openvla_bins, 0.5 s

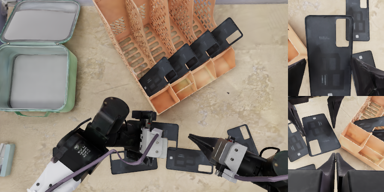R 123 106 500, -85 -38 37, 41 -91 2, 1. L 26 114 571, 83 14 54, -8 99 -13, 76. Camera 713, -2 -13 -99

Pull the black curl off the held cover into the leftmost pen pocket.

92 71 164 87 177 155 0 30 81 134 126 102 104 172
